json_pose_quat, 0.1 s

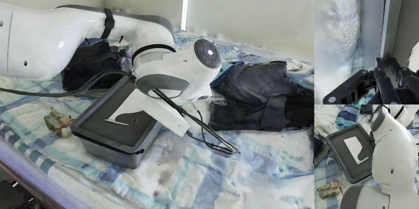R 627 -183 163, 17 47 -87, -19 88 44, 17. Camera 194 -504 657, 60 47 -65, 62 -79 0
{"arm": {"position": [0.627, -0.183, 0.163], "rotation": [0.104, -0.072, 0.963, 0.236], "gripper": 0.017}}

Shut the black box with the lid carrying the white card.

{"arm": {"position": [0.626, -0.182, 0.159], "rotation": [0.106, -0.080, 0.963, 0.236], "gripper": 0.000}}
